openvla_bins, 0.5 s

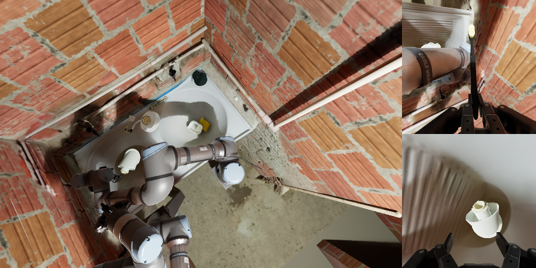R -578 267 1175, 17 8 98, -84 -52 19, 81. L -365 290 658, -74 -2 67, -58 53 -62, 14. Camera 1201, -1 -18 -98

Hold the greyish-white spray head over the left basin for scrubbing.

140 58 68 119 125 149 236 128 128 128 128 128 128 1
